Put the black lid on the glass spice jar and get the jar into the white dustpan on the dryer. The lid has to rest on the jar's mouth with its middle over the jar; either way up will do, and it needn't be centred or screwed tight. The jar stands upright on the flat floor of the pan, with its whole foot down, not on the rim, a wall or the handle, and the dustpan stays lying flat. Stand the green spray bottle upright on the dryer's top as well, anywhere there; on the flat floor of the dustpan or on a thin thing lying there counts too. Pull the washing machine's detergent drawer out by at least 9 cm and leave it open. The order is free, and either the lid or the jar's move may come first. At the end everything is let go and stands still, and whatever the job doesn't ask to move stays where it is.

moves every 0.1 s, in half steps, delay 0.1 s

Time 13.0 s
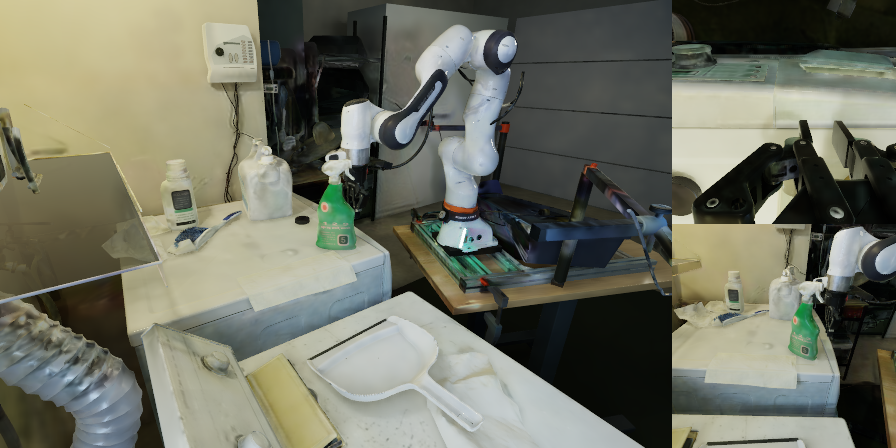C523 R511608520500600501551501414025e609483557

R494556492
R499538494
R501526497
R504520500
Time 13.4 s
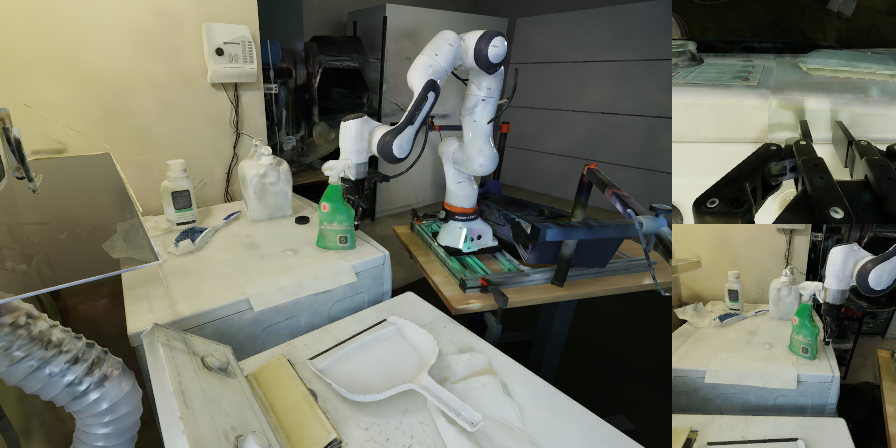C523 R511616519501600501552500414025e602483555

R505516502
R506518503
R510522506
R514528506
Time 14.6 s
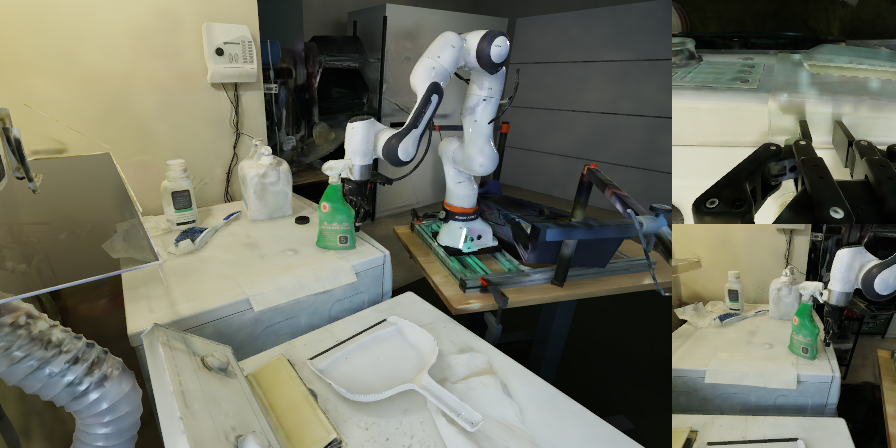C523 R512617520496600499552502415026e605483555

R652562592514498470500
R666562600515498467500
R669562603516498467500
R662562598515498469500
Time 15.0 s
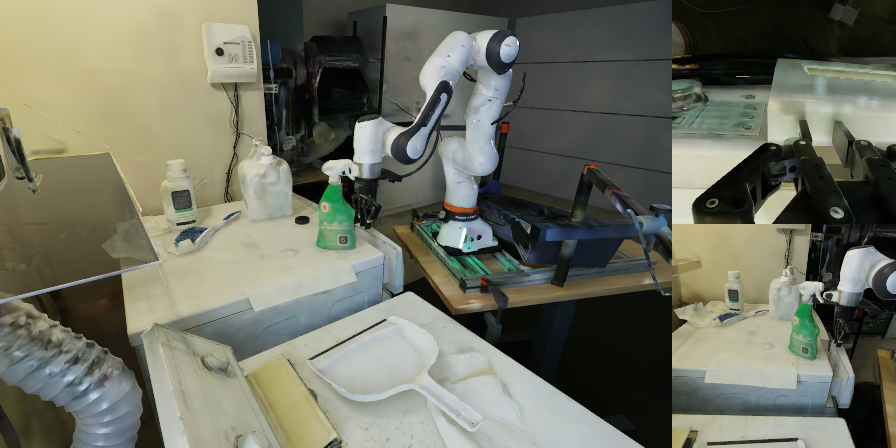C523 R523617526501600502552501415026e613483558

R652562592515498469500
R625562574513498473500
R601562560512496476500
R582562549509496479500
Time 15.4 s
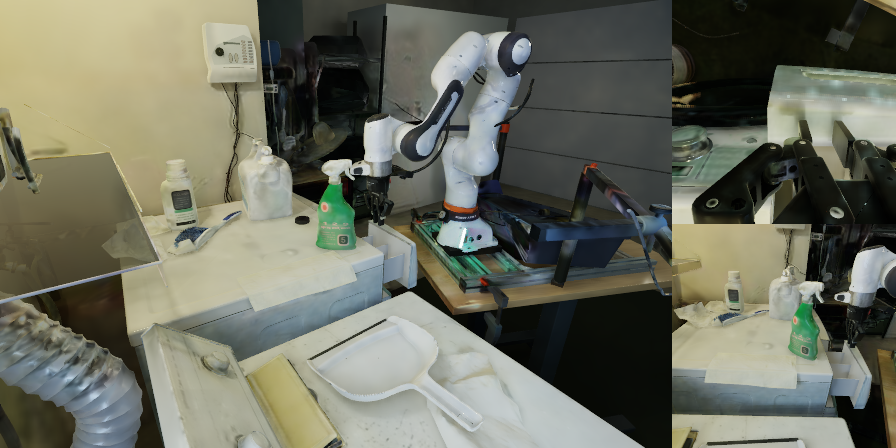C523 R534617533506600505551501414026e623484561

R575562544509496479500
R572562541509498479500
R570562542509498479500
R569562541509498479500
R570562542509498479500
R535528520506498486500
R500494500503500494500
R500464500503500494500
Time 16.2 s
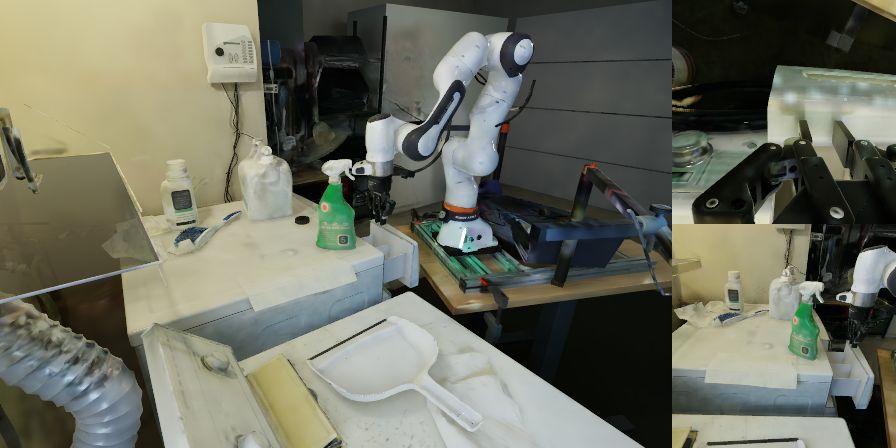C523 R535617534506600505552501414026e625484562

R500434500503500494500
R494382497
R491340496
R487310489499506503500
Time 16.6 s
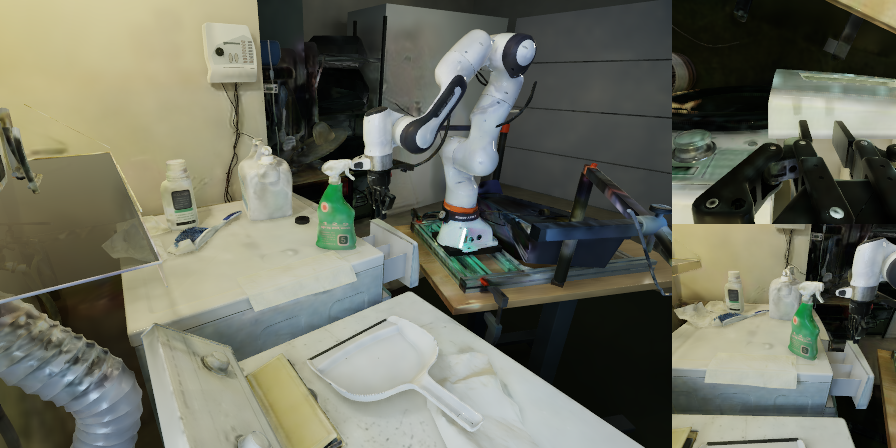C523 R535610534509599506552501414026e628485563

R485296485498514505500
R481298476498528505500
R474302468497540504500
R460314451497546504517
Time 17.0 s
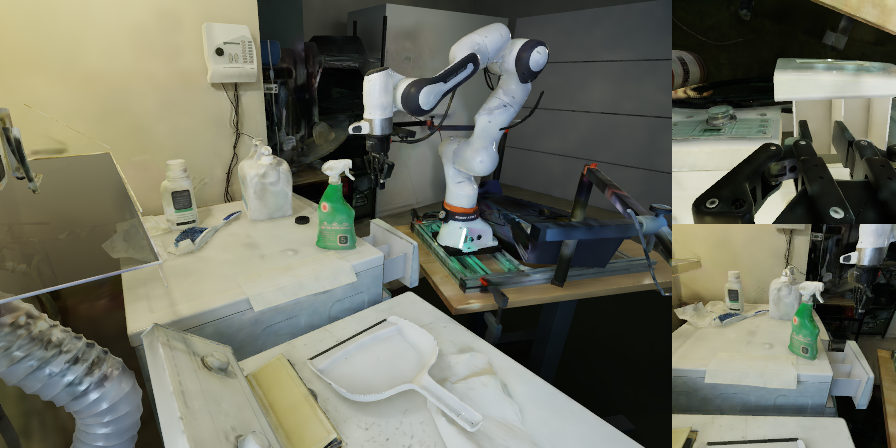C523 R532581531506600505546502411026e639488565

R447324438496548502517
R428342418496550502528
R410358403497550499518
R392386385497550499526
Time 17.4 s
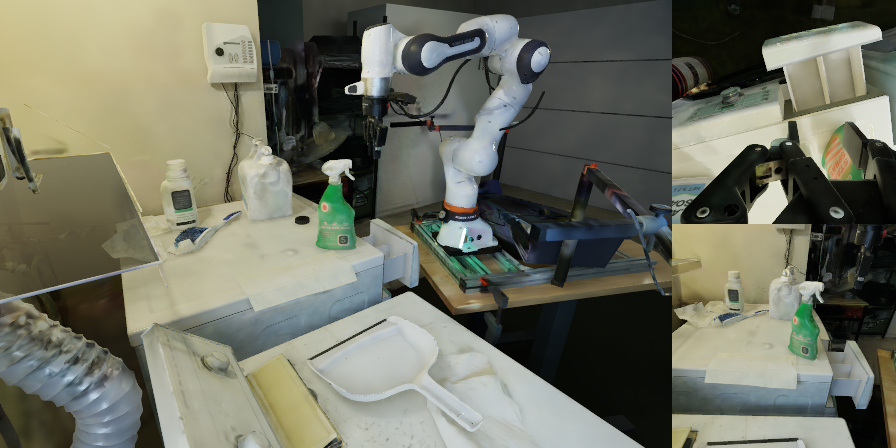C523 R525555523500600502524502403045e637487563

R377408373498550496521
R371442367497546495513
R369464368496542493500
R389486391498528492500
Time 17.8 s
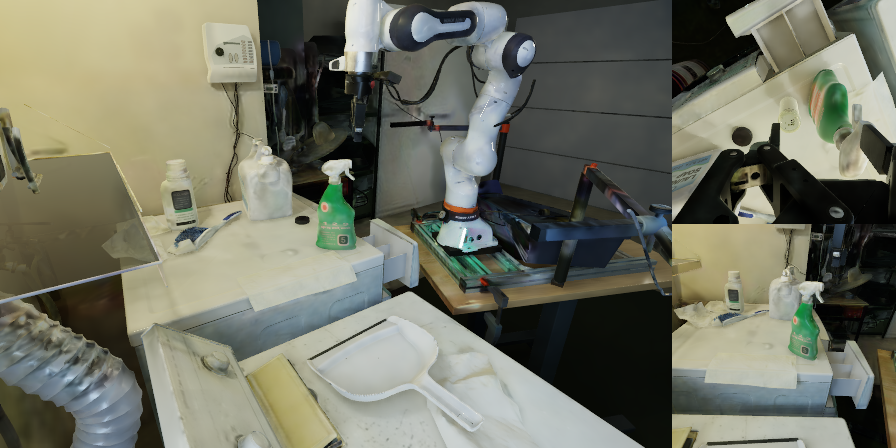C523 R510542505497600500501500400069e621484556

R408494415501518493500
R439494453503510494500
R464488478504506495500
R484484495503504496500
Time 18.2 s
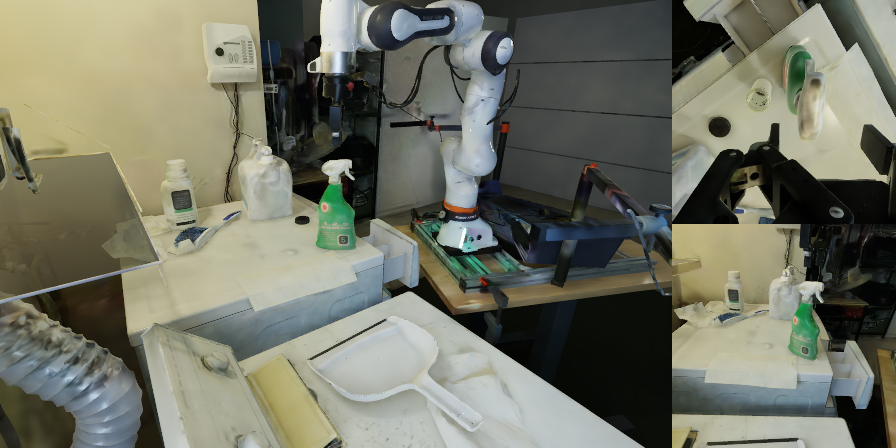C523 R497544492499600499493499400070e604483551

R494482501
R497482504
R499486503
R497490504
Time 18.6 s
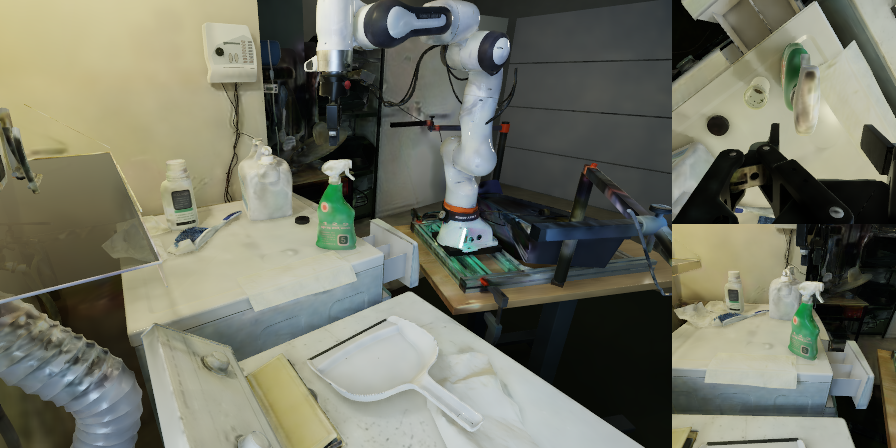C523 R496542492499600499492499400070e601484551

R496496502
R496500500
hold
hold
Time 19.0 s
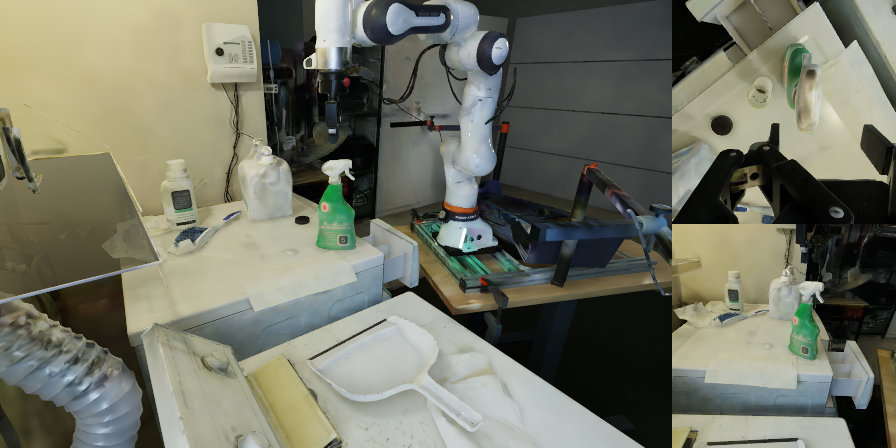C523 R496541492500600500491500400070e600484551

hold
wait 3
R504526500
R507554501500502500500
R507582501
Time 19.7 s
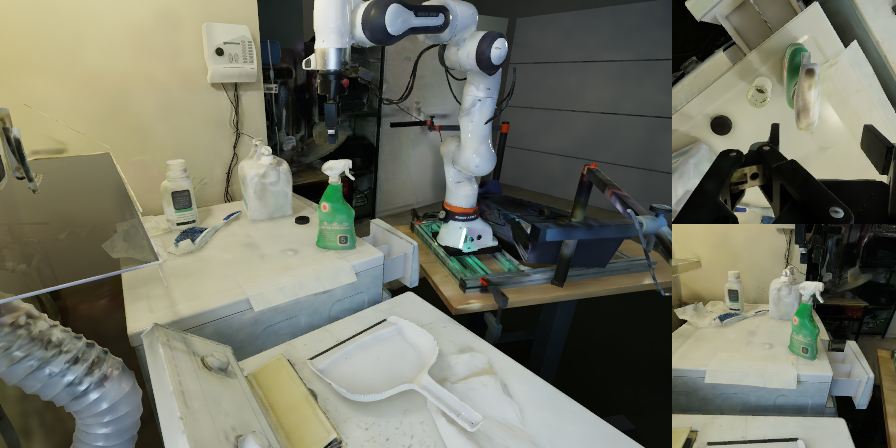C523 R496542492501600500491500400070e600484550

R504600498
R502598499
R502588499
R502570499
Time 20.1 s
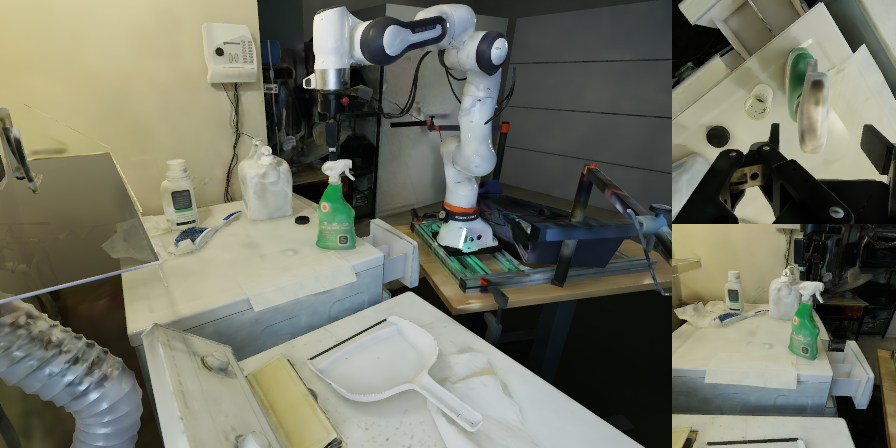C523 R496554492502600501491501400070e600484550

R502556499498502505500
R502538499498502505460
R499526498497502506460
R497516499497502506460
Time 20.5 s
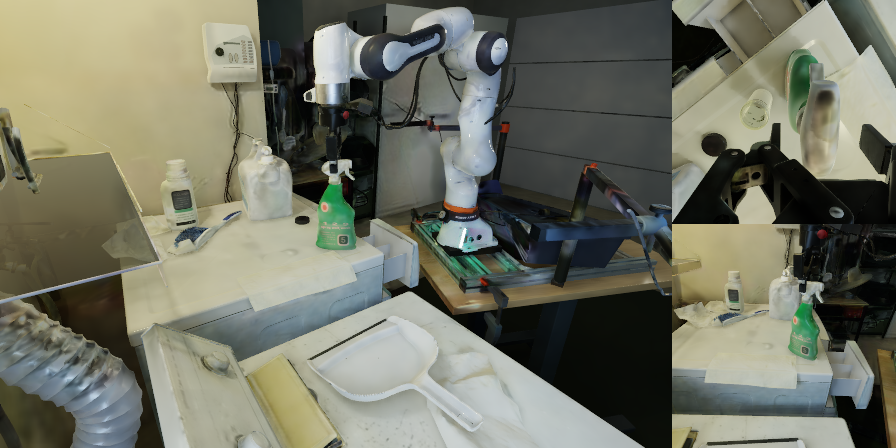C523 R497561492503600501490501401063e599484550

R497514499497500506460
R500512500498500505460
R500514500498500505463
R500514500498500505472
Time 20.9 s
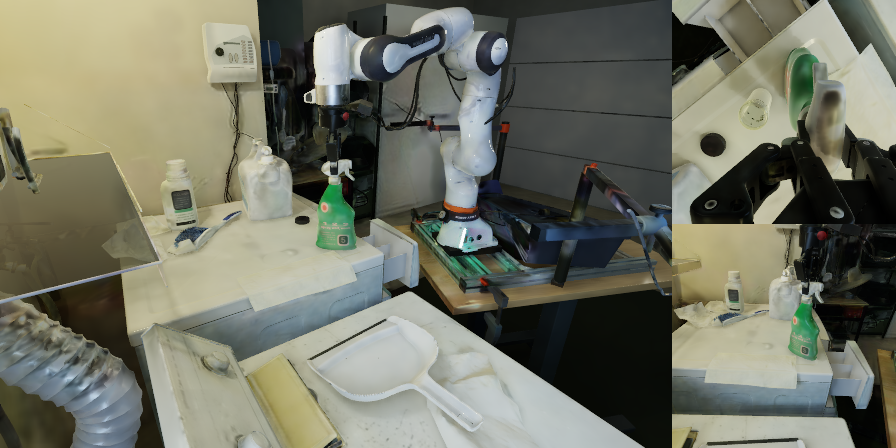C523 R497561492502600501490501401028e600484550

R500514500498500505473
R501494502498500505473
R503474501
R503452501
R504430503
R504434503
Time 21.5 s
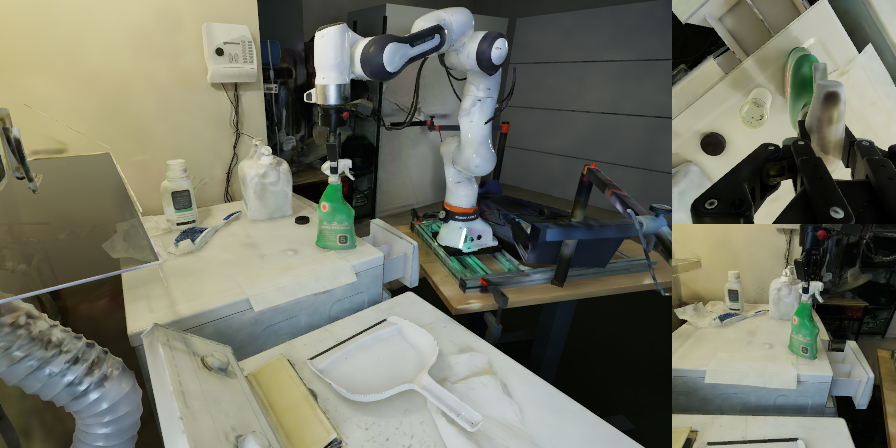C523 R496560492502600501490501401027e600484550

R505446504
R505462504
R503474505
R502478504
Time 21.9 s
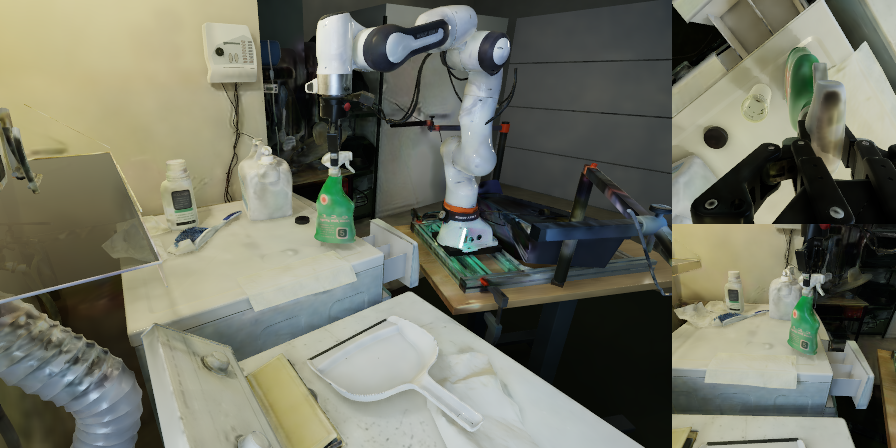C523 R497556491500600501490501401027e601484550

R502478504
R502478504
R502482504
R501490502
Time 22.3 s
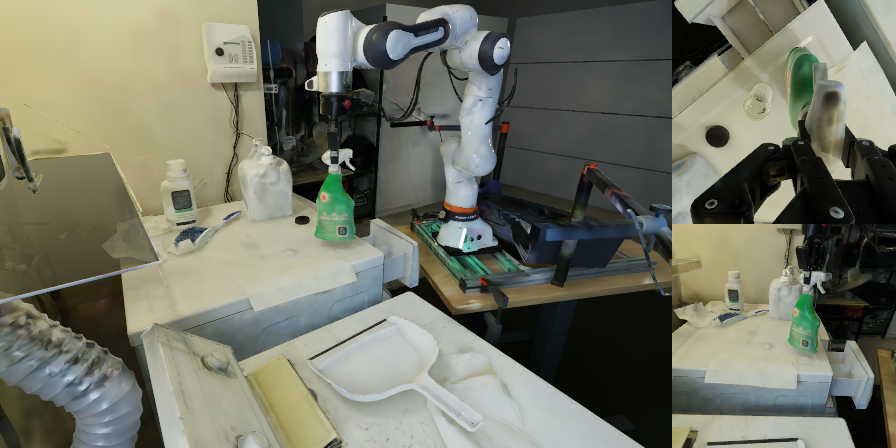C523 R497554492500600501490501401027e602484551

hold
R501502497
R503504496
R503504496
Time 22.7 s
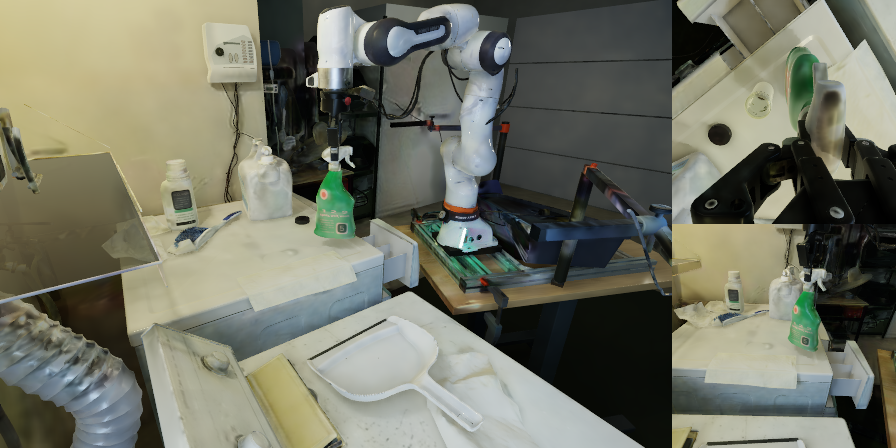C523 R497552492500600501489501401027e602484551

R501504497
R499504498
R499504498
R499504498
R517506477
R534506457
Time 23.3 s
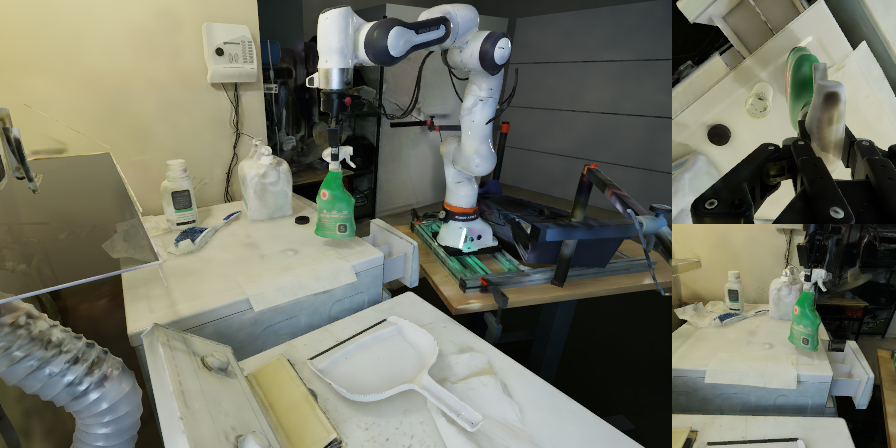C523 R497552492500600501490501401027e602484551

R548506441499478498490
R556506434499458498490
R560506434497438499490
R559508440498428501490
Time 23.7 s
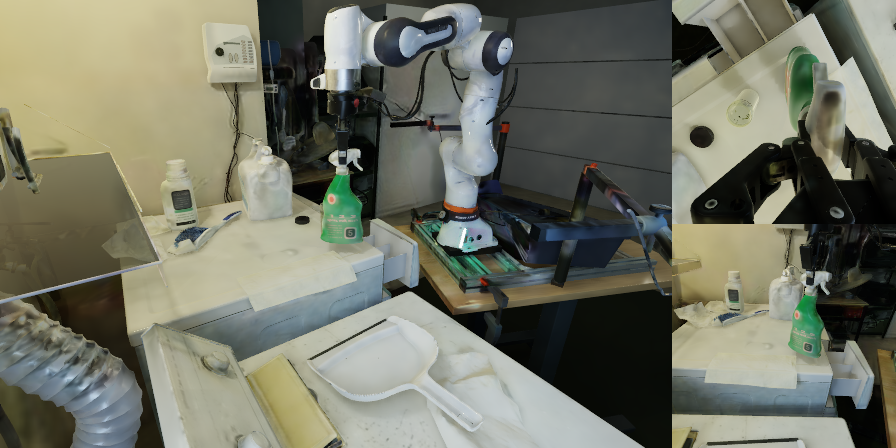C523 R503553484500600501503501400027e603484550

R558508442498422501490
R556508443498420501490
R555508442496420502490
R555508442496420502490
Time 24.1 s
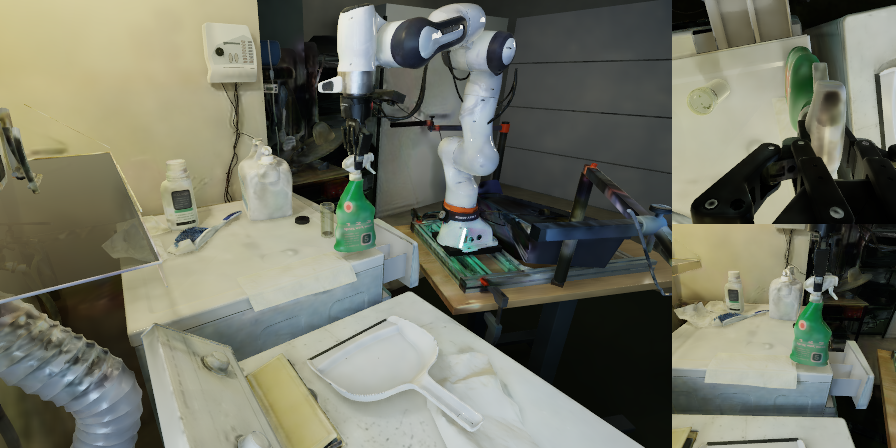C523 R511554474501600501541501409027e604484549

R554510440496418502490
R551512439497418504490
R551514437496418505490
R548516436495418503490
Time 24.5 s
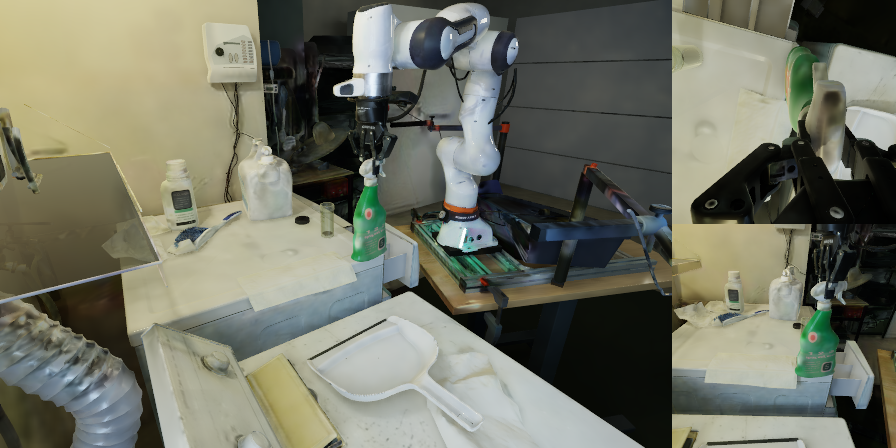C523 R520555465502600502574500433027e605484549

R545518436495418503490
R544520434495418503490
R542524430495418503490
R542524430495418503490
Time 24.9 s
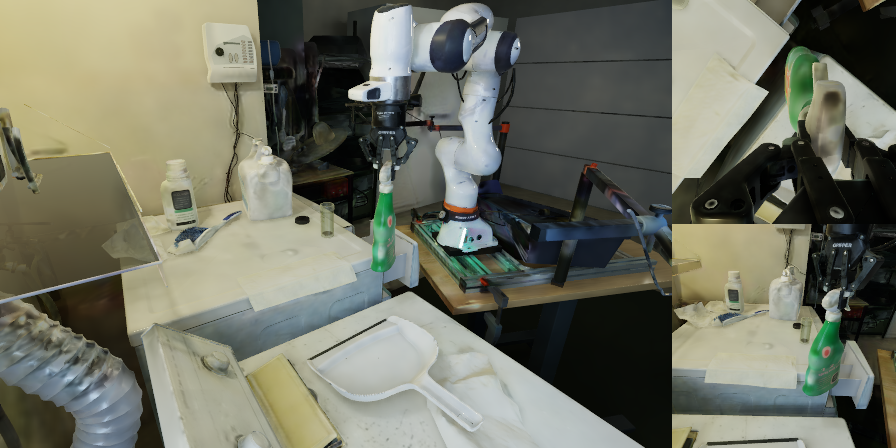C523 R529557457502600502595499469027e605484548

R541526431495418503490
R541526431495418503490
R538528430496418505490
R536530431496418505490
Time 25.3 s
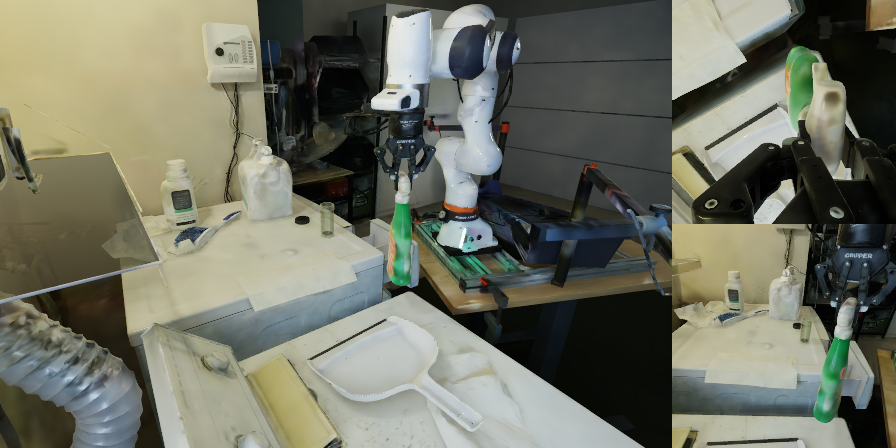C523 R537560448502600502599498510027e604484545

R542546421496438505490
R548562411496458505490
R536576427496476505490
R521586446497488504490
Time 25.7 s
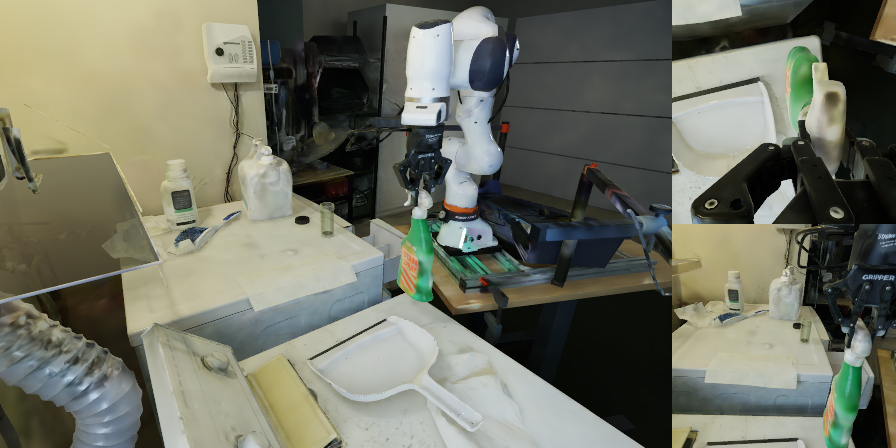C523 R546567438502600501592497539027e601485542

R502580470498494505490
R492570484497500506490
R490554489497502506490
R494540492497502506490
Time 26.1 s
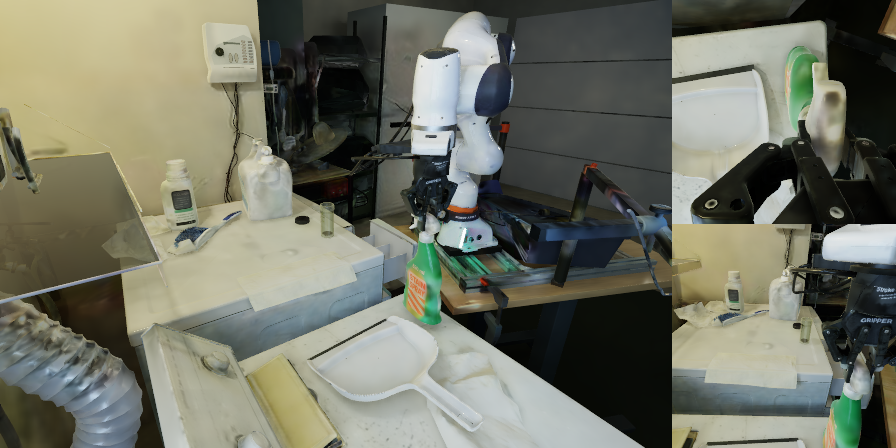C523 R548579433503600502590496544027e597487539

R495534494497502506490
R495532494495502507490
R495532496497502506490
R495532498497502506490
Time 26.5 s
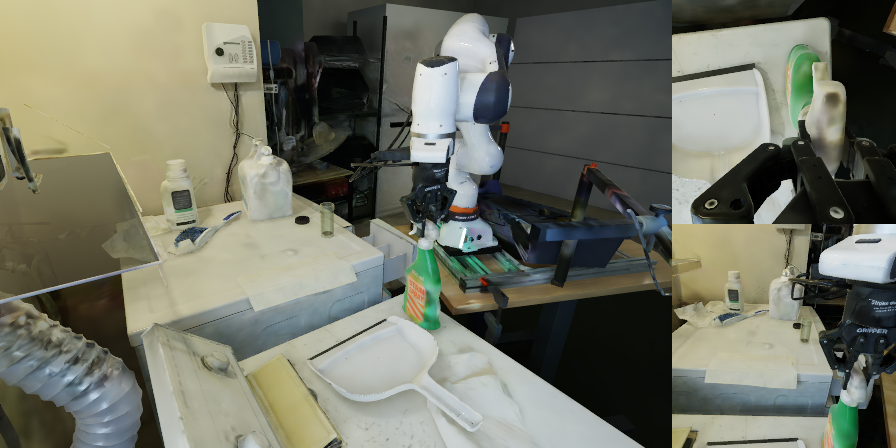C523 R548581432503600501590497544027e596487538

R494532501499502507490
R495530503499502507490
R493530504498502505490
R493530504498502505490
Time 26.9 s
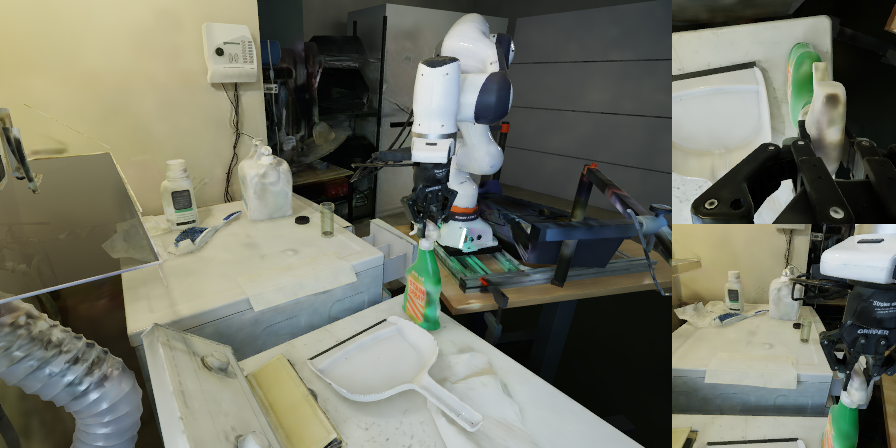C523 R548581432502600500590498543027e596487538

R492530506
R492530506
R490530507
R491530509
R494516505500502504537
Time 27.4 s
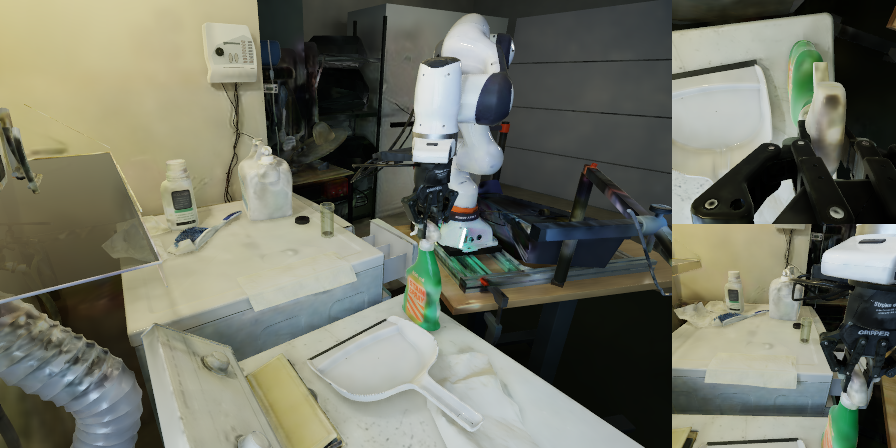C523 R548582431502600500590498543027e596487538

R497504504500502504537
R496504505500502504537
R496502502500502504528
R498476501500502504519
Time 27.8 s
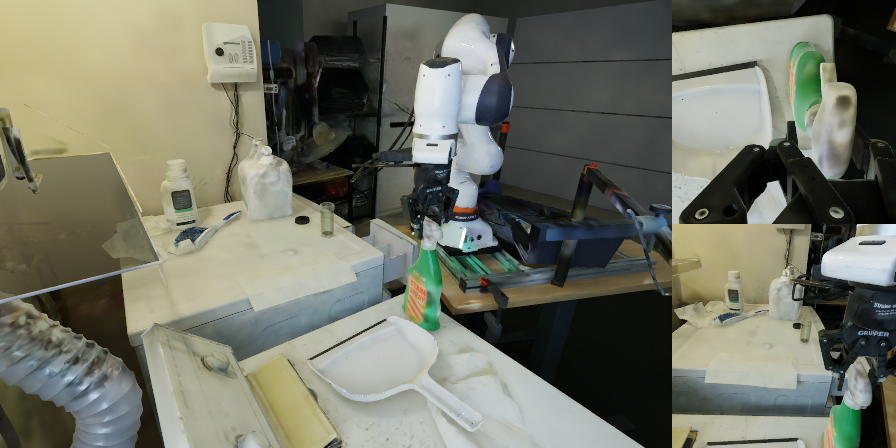C523 R548582432502600500590498543050e597487538

R498450501499502503510
R487426518
R475412538
R448432582497502499500
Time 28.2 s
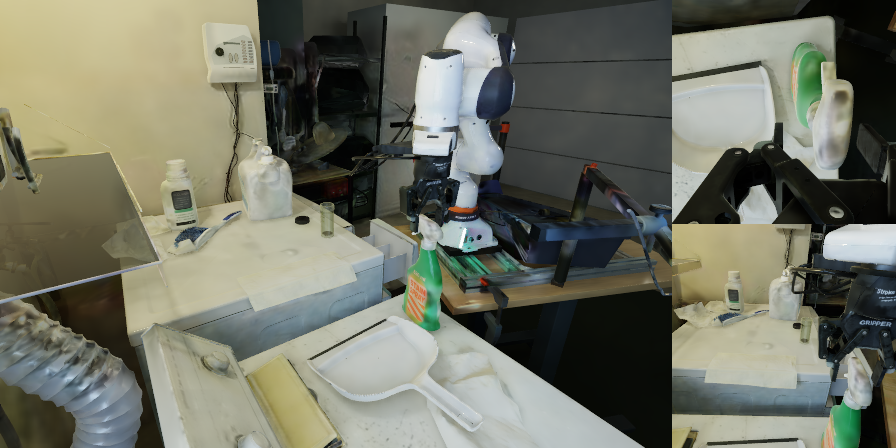C523 R547577432500600500590500543064e598486539

R427458615493502495500
R414488641490502494505
R410510656490502494505
R414522654488502495507
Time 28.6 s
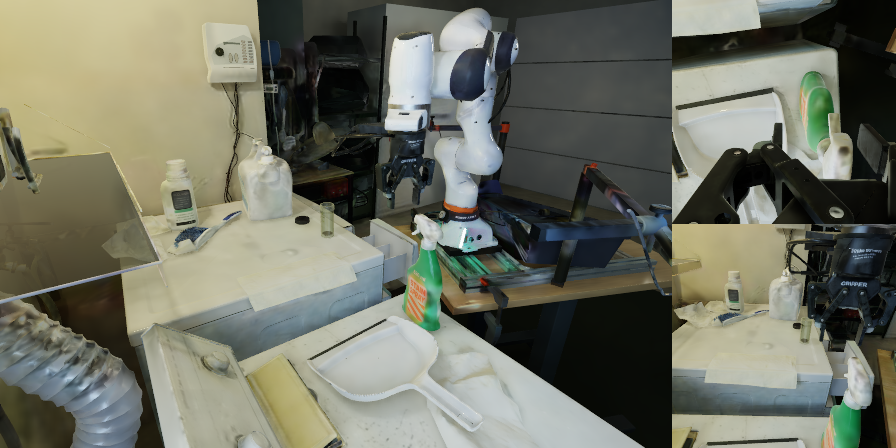C523 R534570447501600498591500541067e602485545

R417528648486500496500
R419530642485500497505
R417530639485500497500
R416532637485502497505
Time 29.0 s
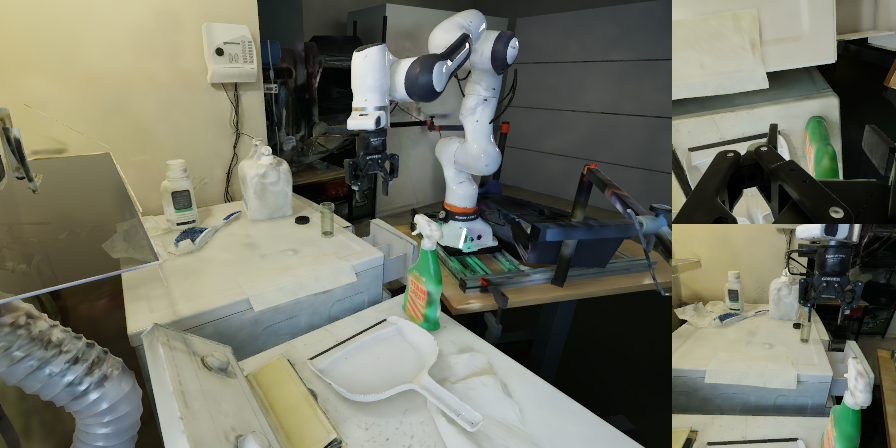C523 R519573470505600494592498539073e605483551

R414532633484502499500
R413534632484502499500
R412534630484502499500
R414534620488500499500
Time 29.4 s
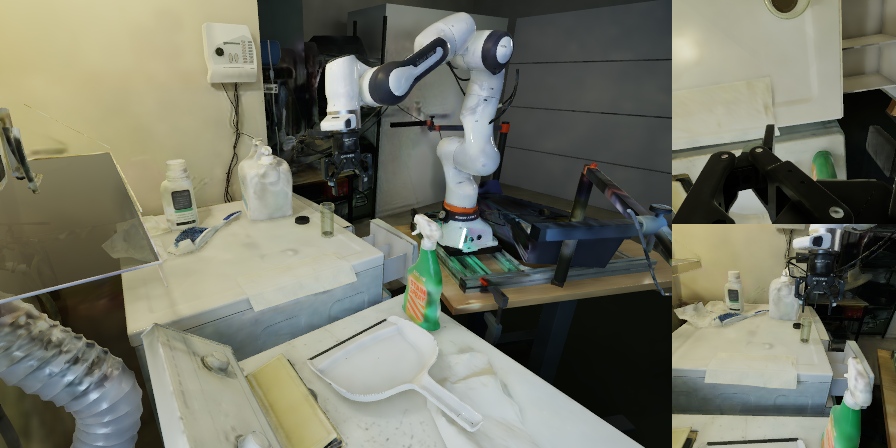C523 R505578493506599489593498537077e604483554

R414536611491498500500
R427532584493498499500
R439524559494498501500
R457512525494498501500
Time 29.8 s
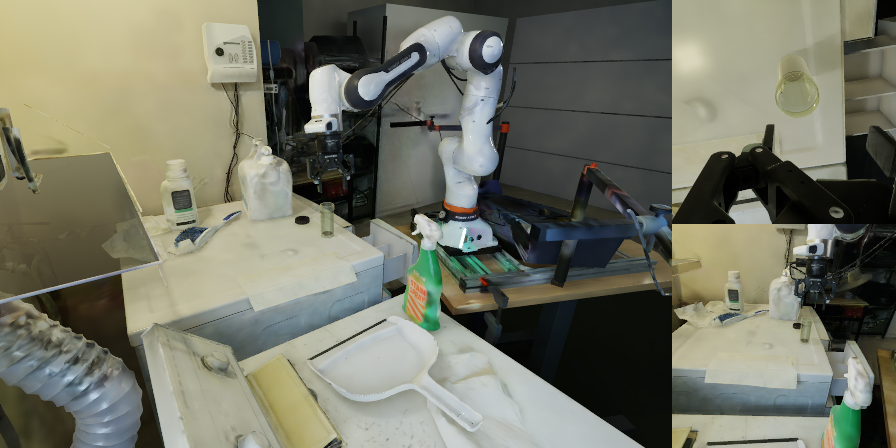C523 R494583512507599487593498536077e600484555

R470504502495498503500
R481500490495496503500
R485498488495496503500
R486498487495498503500
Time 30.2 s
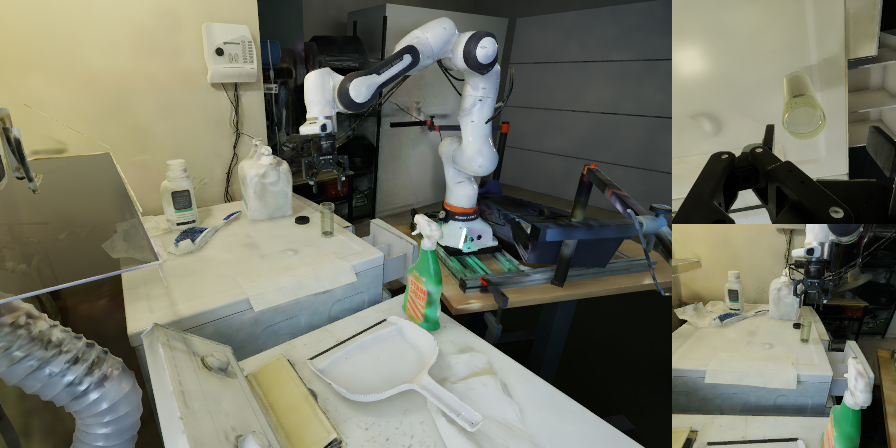C523 R491584515507599486593498536077e597484555

R487498489495498503500
R490500489
R492500493
R495502496
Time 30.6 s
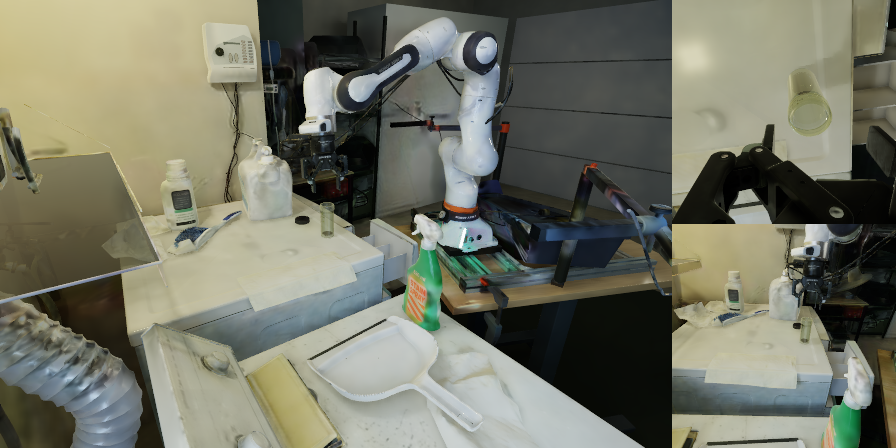C523 R490584514506599485593500537077e597484555

hold
hold
hold
hold
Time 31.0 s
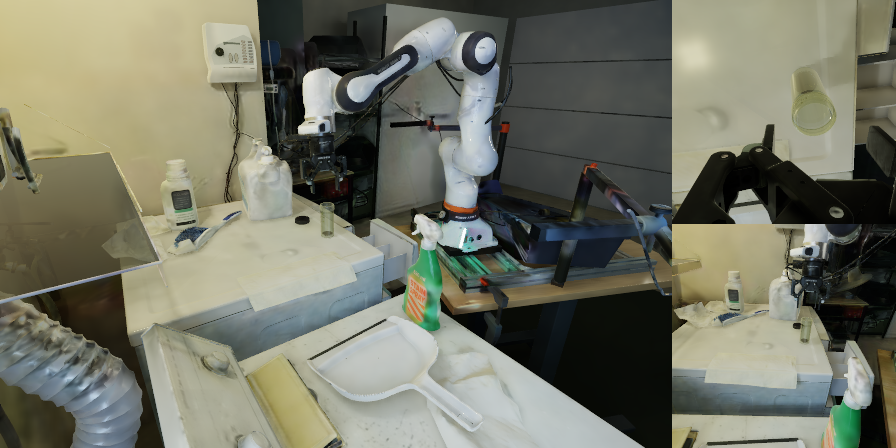C523 R489584513506599484593500538077e596484555

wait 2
R499528498
R497556495
R500578491
R506590490
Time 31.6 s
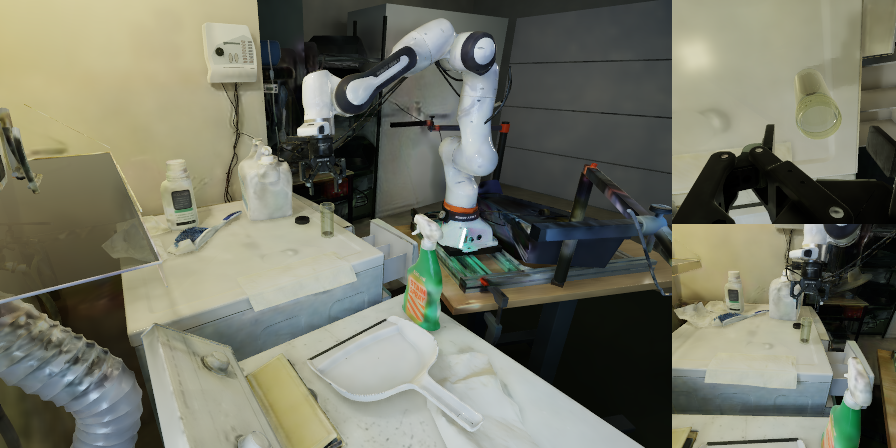C523 R488587513506599484593501537077e595484554

R511578492
R514562493
R513538495500500500460
R512520498500500500460
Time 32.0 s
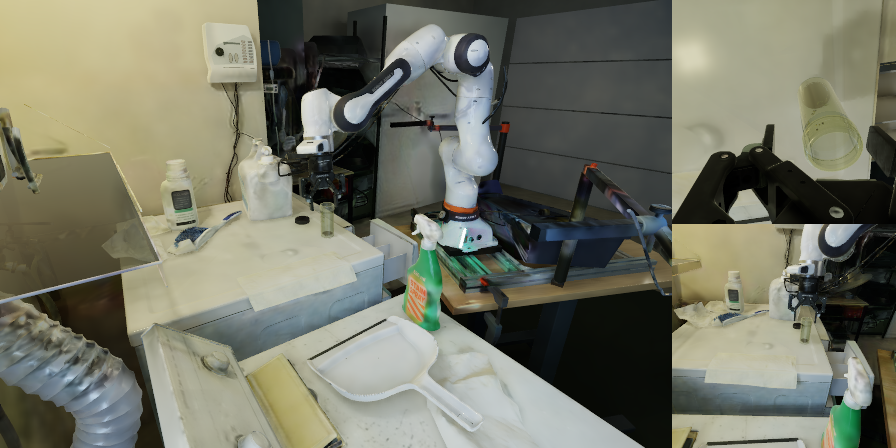C523 R488598511507599484593500537077e590486553

R511508499500500500460
R509506500500500500460
R509506500500500500460
R510506502500500500460
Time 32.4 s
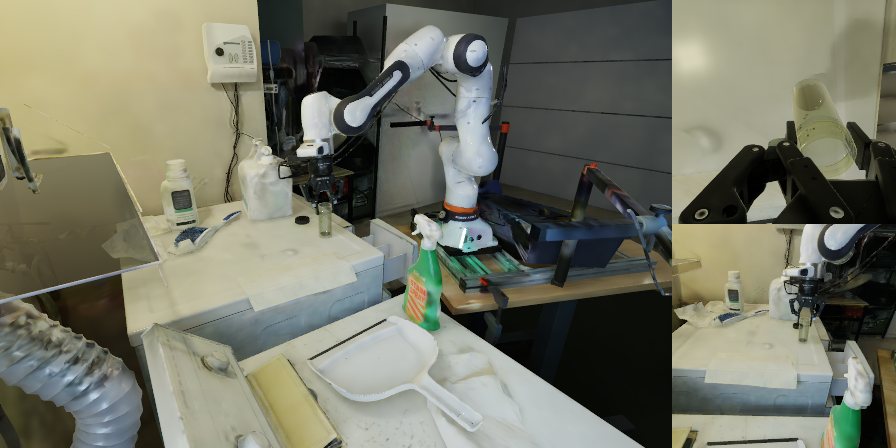C523 R488600511507598484593500537046e589486553

R512486501500500500460
R513466502500500500460
R513444502
R515426503
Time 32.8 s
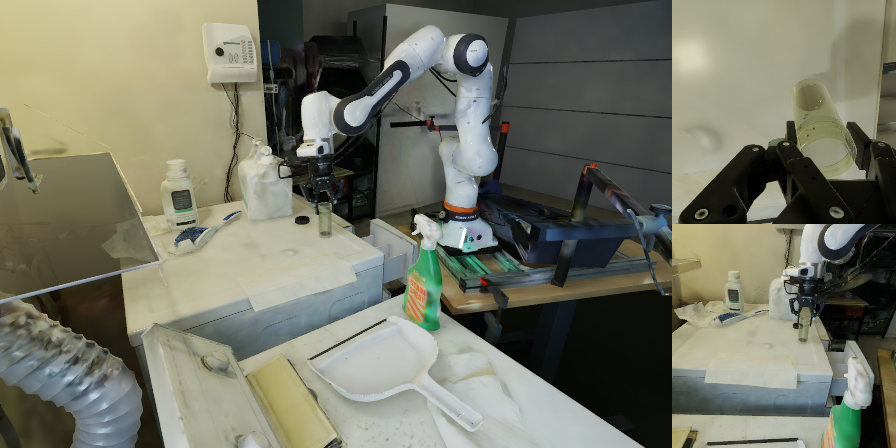C523 R488599511506598484593500537046e590486553

R515434503
R514450504
R513470507
R513482507
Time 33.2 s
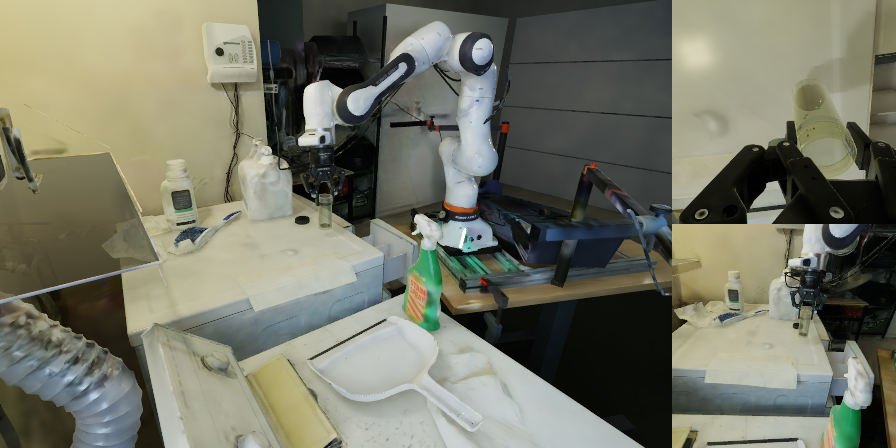C523 R489592510505598483593502538046e593485554

R510488506
R507488505
R505488504
R501492502
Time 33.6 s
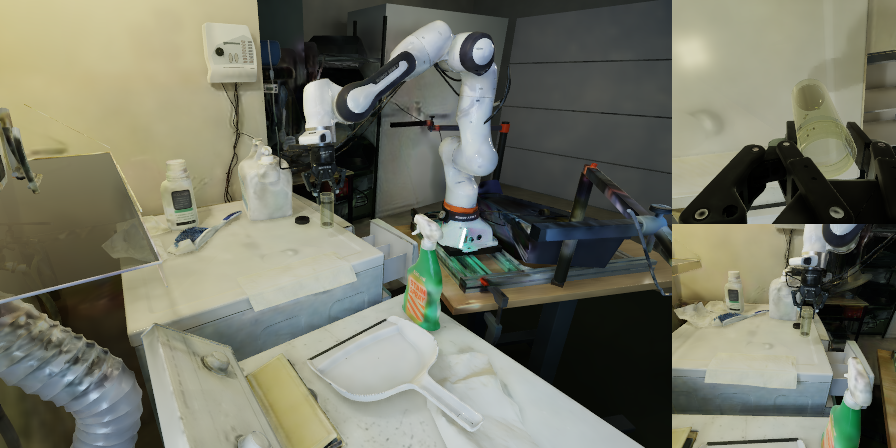C523 R490591511507598483593500538046e594485554

R501496502
hold
hold
hold
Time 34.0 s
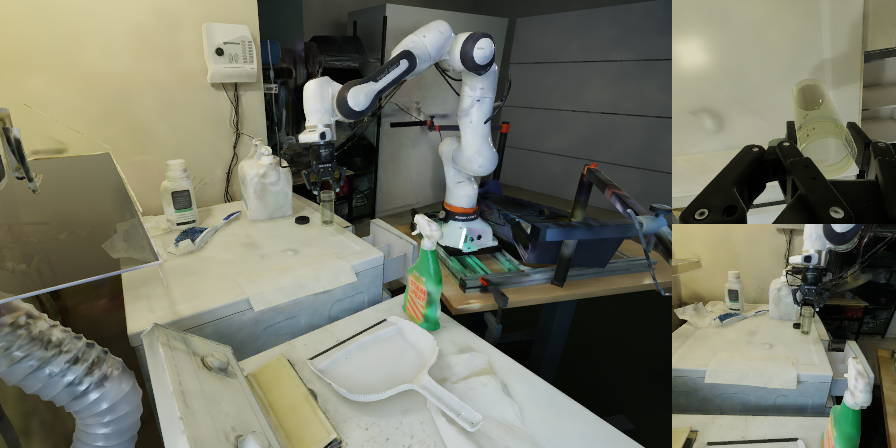C523 R490590511507598483593500537046e594485554

hold
hold
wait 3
R507502474
R513502448
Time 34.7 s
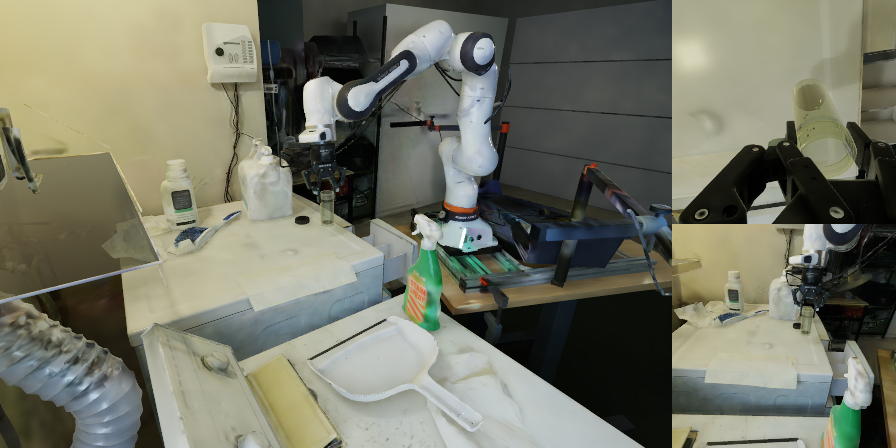C523 R490590511507598484593500537046e594485554

R526504403
R535506369
R539508342499502503490
R535510330
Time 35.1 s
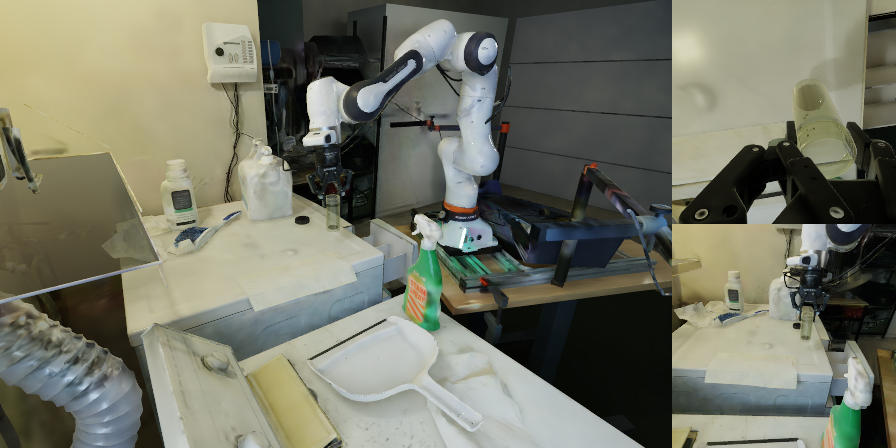C523 R496590498508598485593498537046e595485552

R530514326497506504490
R527518328497506504490
R522522328499506503490
R521524326499506503490
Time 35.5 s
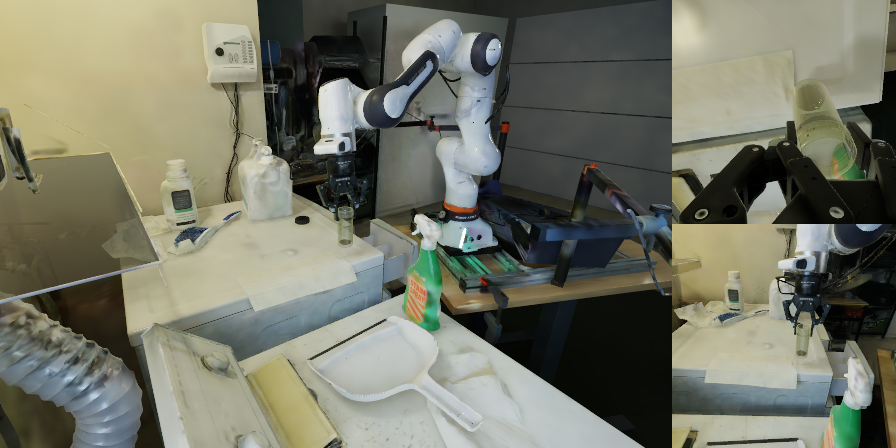C523 R504590473507599485593499536046e593486547

R522524323497506504490
R521526322496506502490
R522528319496506502490
R521530317496506500490
